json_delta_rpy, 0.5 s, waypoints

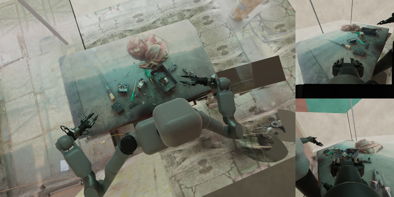R 299 -319 118, 53 81 -25, 79 -58 -22, 50. L 276 443 99, 51 -59 -63, -76 -66 0, 38. Camera 73 56 1145, 17 -5 -98, -36 -93 -1

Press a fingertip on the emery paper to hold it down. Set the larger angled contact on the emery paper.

{"right": {"position": {"x": -15.0, "y": 155.8, "z": 0.0}, "rotation": {"roll": 0.2, "pitch": 12.6, "yaw": 36.8}, "grip": 0.28}, "left": {"position": {"x": -8.0, "y": -104.1, "z": -10.0}, "rotation": {"roll": 1.1, "pitch": 1.6, "yaw": -13.7}, "grip": 0.03}}
